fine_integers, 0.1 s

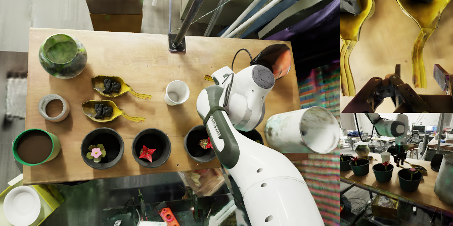R 618 -131 51, 0 0 -100, -96 26 0, 50. Camera 444 211 842, 16 -21 -97, -2 -98 21
61843,-13093,5114,19059,-24946,-9,5000

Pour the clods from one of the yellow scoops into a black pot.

61363,-12970,4113,19091,-24940,-26,4975
